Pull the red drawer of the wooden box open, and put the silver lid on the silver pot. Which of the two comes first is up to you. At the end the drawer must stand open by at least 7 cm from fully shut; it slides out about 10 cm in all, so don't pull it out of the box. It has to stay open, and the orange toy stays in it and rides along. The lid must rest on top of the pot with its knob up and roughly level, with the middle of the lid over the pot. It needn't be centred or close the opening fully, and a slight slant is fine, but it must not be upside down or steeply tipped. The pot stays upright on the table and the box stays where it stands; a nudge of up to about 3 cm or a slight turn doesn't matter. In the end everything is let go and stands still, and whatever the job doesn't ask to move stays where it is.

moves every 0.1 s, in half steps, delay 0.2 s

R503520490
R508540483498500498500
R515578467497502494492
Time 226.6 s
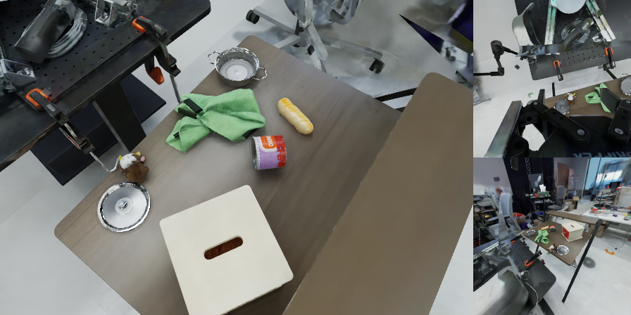C564 R433522335470594514578516560089e375441411

R516608455495504492492
R517640441495506490487
R520658433493506485493
R522670430491508483488
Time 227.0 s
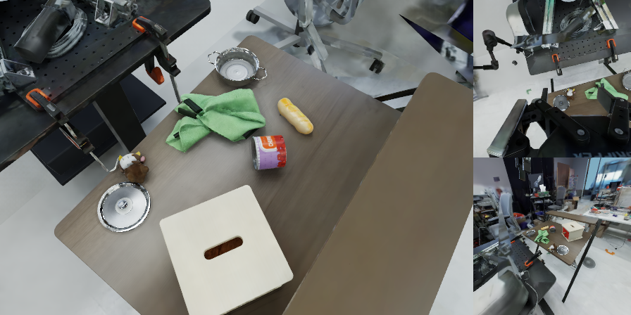C564 R436532330473596512579515560079e377441408

R524674430492508481493
R526672430492508481488
R528670430492508479493
R528670430492508479488
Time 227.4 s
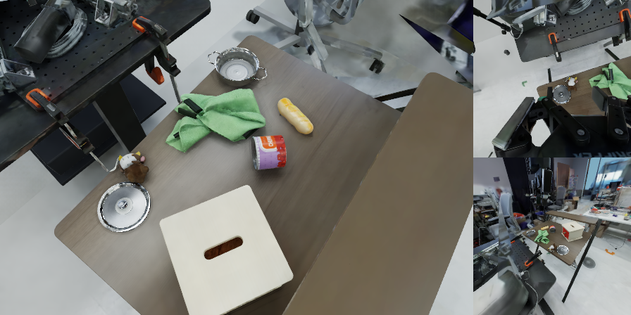C564 R440557319481598507581511557065e384442399

R528672428492508479493
R526674430492506481488
R524676430494504481493
R524672436495502486491
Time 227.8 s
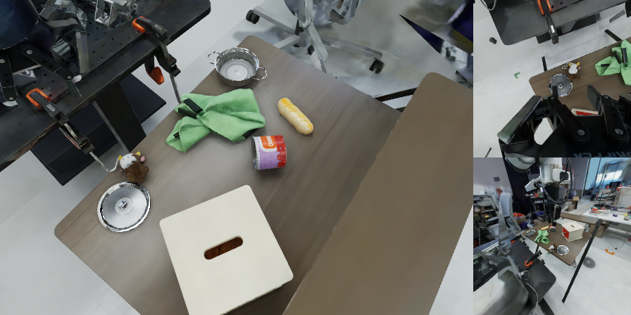C564 R445582309492600502585506553051e394448385

R524666436497502490500
R525652442497500492500
R527640448
R522614458
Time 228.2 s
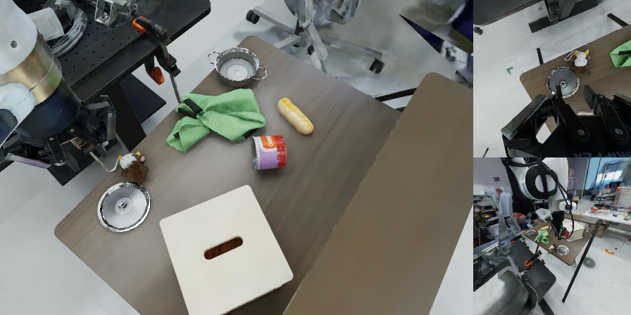C564 R447607301498600499586502550041e404458370

R519594465
R516568471
R514550477
R512534481
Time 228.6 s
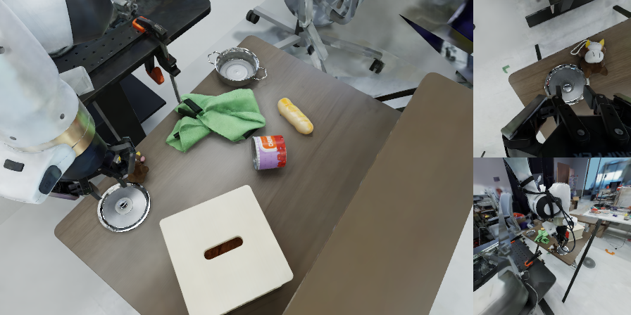C564 R449624297499600498586502550041e411470359

R509524485
R507518489
R505512490
R505508492
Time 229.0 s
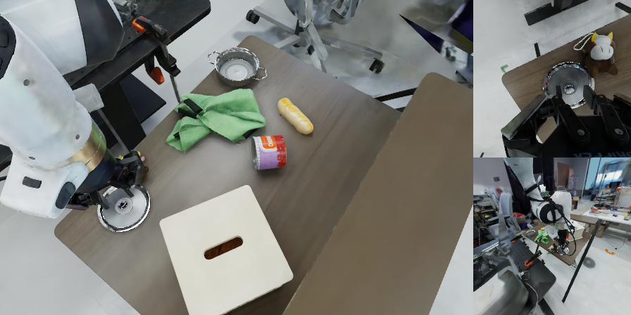C564 R450630295499600498586502550041e413475356

R503504492
R503502494
R503500494
R502500496
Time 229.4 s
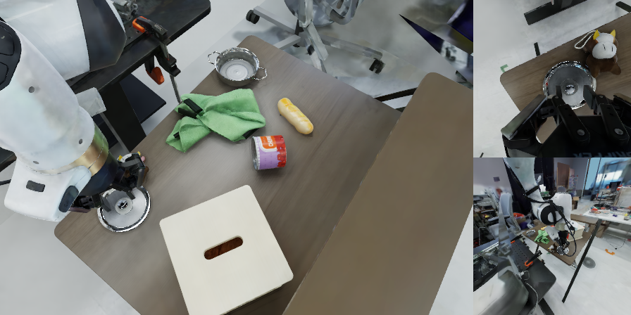C564 R450631295499600498586502550041e413476355

R502500496
hold
hold
hold
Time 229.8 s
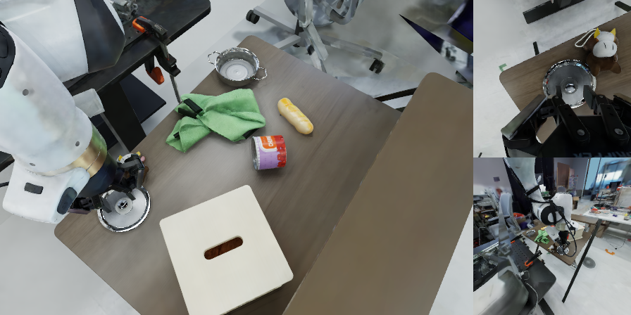C564 R451631294500600499586501551041e413477355

hold
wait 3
R500506500509500507500
R500510500519500512500
R500516500529500516500
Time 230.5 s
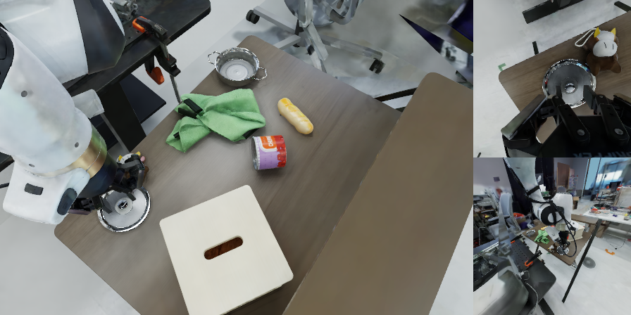C564 R451632294500600499586500551041e413477354

R500520496532500521500
R501522494527500516500
R501522494521500514500
R498520496513500509495
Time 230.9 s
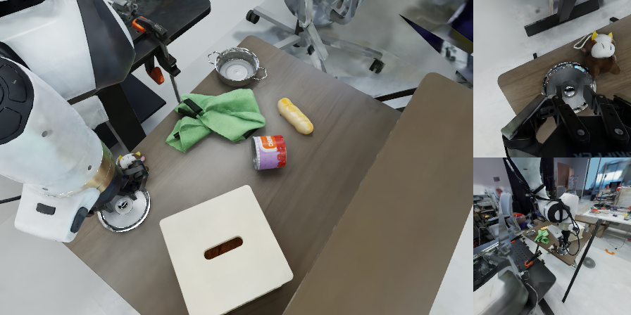C564 R451633295493599511586500551041e414480353

R498514498509500507495
R496506500506500504493
R496500502
R494500503504500504464
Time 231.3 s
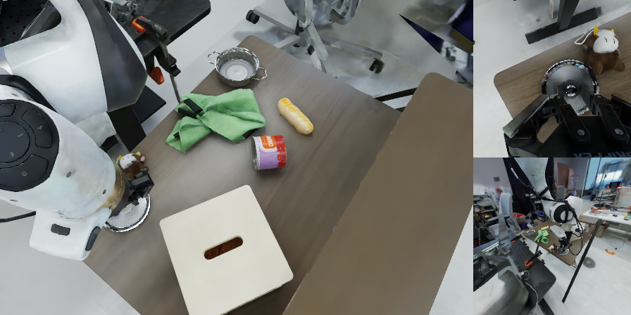C564 R451636294490598517586500551036e415485350

R494502505504500504465
R494502503504500502468
R496504504502500502479
R496504502502500502484
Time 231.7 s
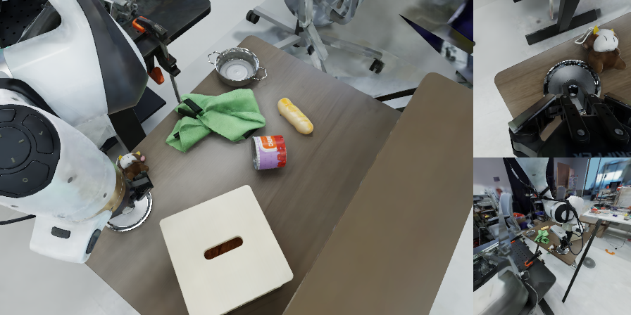C564 R451635294489598518586500551019e415485350

R496504502500500502484
R493494491500500502484
R490486481
R486460473
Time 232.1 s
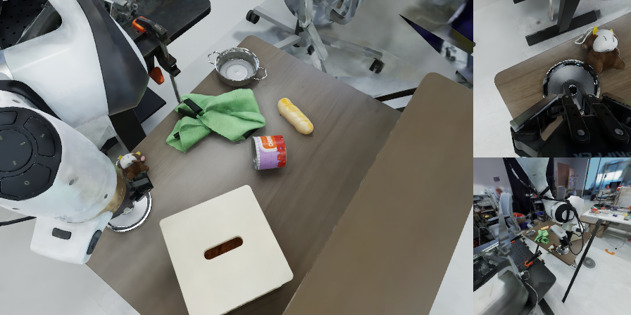C564 R451635294489598518586500551016e415486350

R485436465
R490398473
R497364486
R523358538
